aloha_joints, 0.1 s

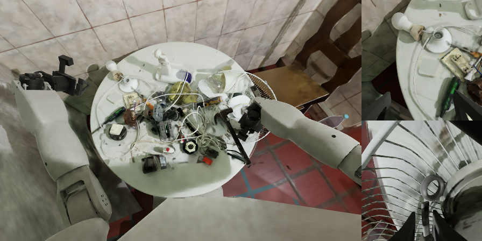R joints -25 -44 63 80 45 17 73, 425 -289 45, -20 -10 -97, 59 78 -21, 20. L joints 10 11 30 -85 -46 33 74, 590 484 248, 56 -24 -79, -40 -92 0, 72. Torso joints -135. Base. Head 0 69. Camera 160 58 914, 35 -1 -94, -1 -100 0
[0.166, 0.185, 0.523, -1.489, -0.806, 0.584, 1.287, 0.80, -0.434, -0.775, 1.092, 1.391, 0.777, 0.304, 1.279, 0.22, -0.135, 0.000, 0.000, 0.000, 0.000, 1.206]

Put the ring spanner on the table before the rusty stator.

[0.166, 0.185, 0.523, -1.489, -0.806, 0.584, 1.287, 0.80, -0.432, -0.773, 1.092, 1.388, 0.780, 0.308, 1.278, 0.24, -0.135, 0.000, 0.000, 0.000, 0.000, 1.206]
